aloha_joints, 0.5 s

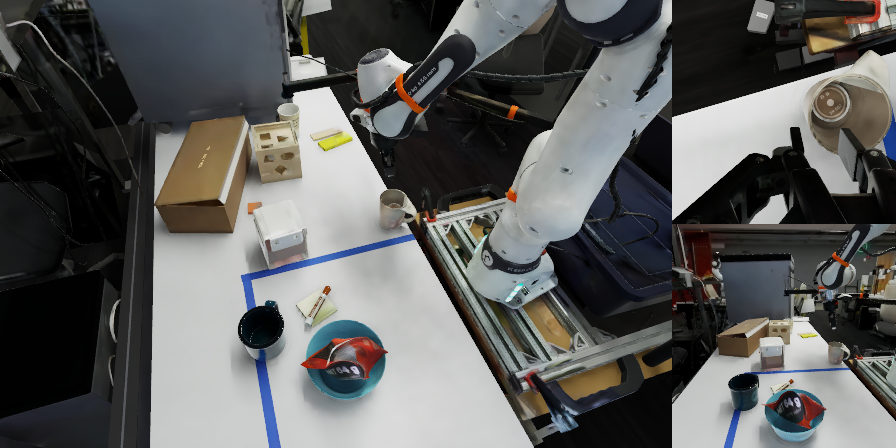R joints -40 -6 -22 -151 -14 137 -34, 159 -344 167, -21 7 -98, 28 96 1, 33. Camera 529 366 871, -18 -62 -76, -96 28 0
[-0.696, -0.098, -0.377, -2.642, -0.250, 2.387, -0.598, 0.37]

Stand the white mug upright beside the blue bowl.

[-0.698, 0.011, -0.387, -2.666, -0.228, 2.517, -0.614, 0.38]
